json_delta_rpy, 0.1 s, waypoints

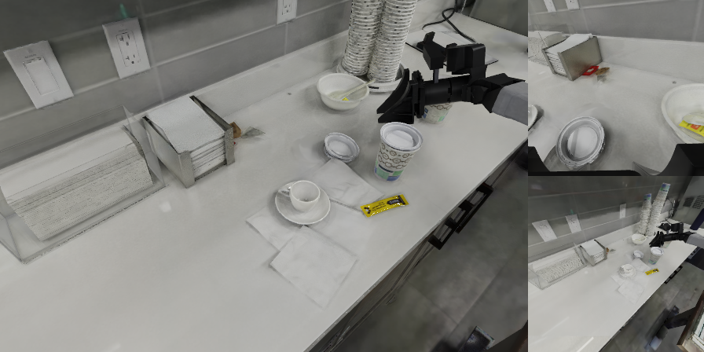R 640 -38 86, 71 65 -29, 63 -76 -16, 47. Camera 303 622 592, 52 -43 -74, -62 -78 2

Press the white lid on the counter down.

{"arm": {"position": {"x": 1.0, "y": -0.3, "z": 3.7}, "rotation": {"roll": -0.3, "pitch": -0.6, "yaw": -0.6}, "grip": 0.62}}
